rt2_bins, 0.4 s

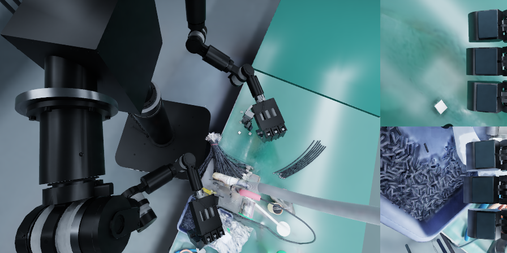R 343 -463 23, -31 -24 -92, 13 95 -29, 27, tips -111 -69 128, -99 -99 128, -75 -118 128, -53 -137 120. L 522 -3 67, 0 12 -99, 92 -38 -5, 24, tips -112 69 128, -96 97 125, -74 117 126, -51 134 117. Base. Camera 254 -320 920, -6 31 -95, 98 19 0

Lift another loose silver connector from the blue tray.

0 125 130 128 128 128 111 195 128 128 128 128 128 128 128 128 128 128 128 128 128 128 128 128 128 128 203 128 128 128 128 128 128 128 128 128 128 128 128 128 128 128
